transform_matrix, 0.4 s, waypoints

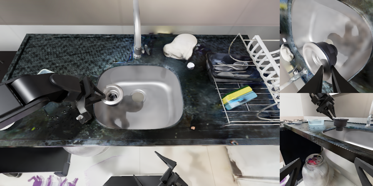R 245 23 8, 72 69 4, 69 -72 2, 99. L 471 187 72, 20 -60 -78, -29 72 -63, 15. Camera 235 54 553, 46 -2 -89, -1 -100 1
right matrix: -0.037 0.694 0.719 0.245 -0.014 -0.720 0.694 0.023 0.999 0.015 0.036 0.008; gripper: 0.099
left matrix: -0.935 -0.289 0.203 0.471 -0.352 0.721 -0.596 0.187 0.026 -0.629 -0.777 0.072; gripper: 0.015

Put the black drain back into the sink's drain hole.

right matrix: -0.010 0.700 0.714 0.227 -0.001 -0.714 0.700 -0.002 1.000 0.006 0.007 -0.008; gripper: 0.100
left matrix: -0.728 -0.521 0.446 0.536 -0.686 0.557 -0.469 0.108 -0.004 -0.647 -0.763 0.007; gripper: 0.000
